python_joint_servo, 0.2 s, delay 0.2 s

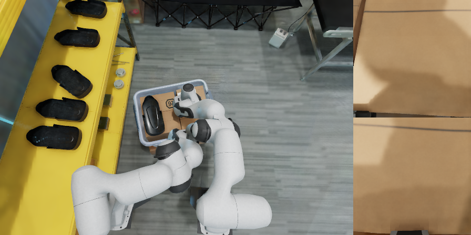R joints 3 93 15 -59 -28 147 -124, 636 -87 -215, -3 0 -100, -27 96 1, 0. L joints -68 89 21 -83 -47 170 8, 450 -124 -223, 23 7 -97, 27 -96 -1, 70. Camera 72 -49 1120, 33 2 -94, 6 -100 0
right.servo_j([0.052, 1.615, 0.260, -1.025, -0.490, 2.560, -2.166])
right.gripper.move(0.000)
left.servo_j([-1.187, 1.551, 0.372, -1.451, -0.822, 2.971, 0.139])
left.gripper.move(0.070)

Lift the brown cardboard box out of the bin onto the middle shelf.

right.servo_j([0.024, 1.418, 0.276, -1.227, -0.482, 2.458, -2.138])
left.servo_j([-1.216, 1.377, 0.401, -1.642, -0.830, 3.008, 0.192])
